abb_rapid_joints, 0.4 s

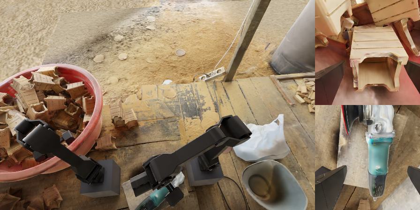R joints 109 83 57 -65 0 167, -76 -39 262, 0 -1 -100, -85 -53 1, 86. L joints 54 101 49 -38 0 20, 155 477 155, -1 0 -100, 56 -83 0, 86. Camera -192 -24 1009, 56 -4 -83, -10 -99 -2
T_ROB_R: MoveAbsJ [108.6,83.5,57.2,-64.6,-0.5,166.7], vmax, fine, tool0;
T_ROB_R: g_MoveTo 86.0;
T_ROB_L: MoveAbsJ [54.2,101.3,48.9,-37.7,-0.2,20.1], vmax, fine, tool0;
T_ROB_L: g_MoveTo 85.8;

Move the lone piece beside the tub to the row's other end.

T_ROB_L: MoveAbsJ [53.6,91.9,59.0,-57.2,-0.4,20.3], vmax, fine, tool0;
T_ROB_L: g_MoveTo 86.0;
